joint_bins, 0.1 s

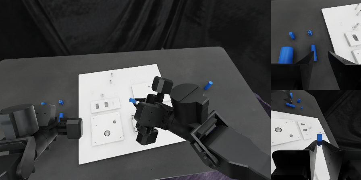R joints 28 82 44 9 -8 -48, 361 -33 148, 70 53 -48, 70 -37 60, 9. L joints -1 88 40 1 2 6, 383 235 55, 68 -5 -73, -13 -99 -5, 32. Camera 171 22 537, 51 -12 -85, -18 -98 4

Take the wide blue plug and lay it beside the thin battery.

133 118 123 122 124 114 7 128 128 128 128 128 128 94
